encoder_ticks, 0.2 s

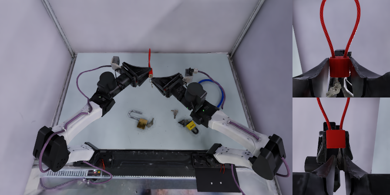R joints 46 64 48 16 5 82, 269 -5 343, 76 65 1, 10 -11 -99, 14. L joints -31 71 49 26 16 -85, 310 28 351, 69 -72 9, -13 0 99, 32. Camera -186 26 966, 51 1 -86, 1 -100 0
2566,2781,2599,2225,2101,2977,14,1699,2855,2608,2345,2225,1076,32

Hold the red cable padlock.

2566,2778,2596,2236,2108,2977,0,1699,2856,2608,2344,2231,1076,0
